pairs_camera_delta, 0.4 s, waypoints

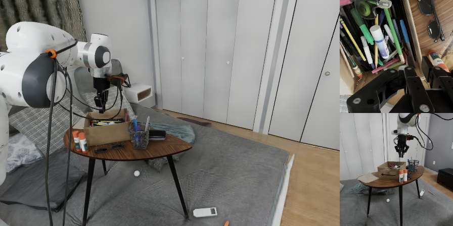R -329 -15 988, -11 91 40, -3 40 -92, 19. Camera 567, -2 -91 -41

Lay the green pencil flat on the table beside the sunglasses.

position x=-31 y=+36 z=+48 rotation rx=-5.3 ry=-15.5 rz=-11.7 grip=-1
